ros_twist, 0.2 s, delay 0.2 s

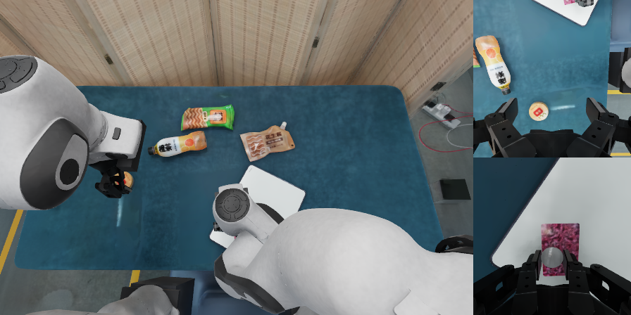R 251 1 45, -1 -2 -100, 20 -98 2, 27. L 332 245 317, 0 -3 -100, -100 0 0, 85. Camera 156 -12 867, 37 3 -93, 5 -100 -1

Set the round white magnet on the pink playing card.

right_twist: {linear: {x: 0.001, y: -0.016, z: -0.022}, angular: {x: 0.00, y: -0.02, z: 0.01}}
right_gripper: {position: 0.017}
left_twist: {linear: {x: 0.000, y: 0.000, z: 0.000}, angular: {x: 0.00, y: 0.00, z: 0.00}}
left_gripper: {position: 0.085}
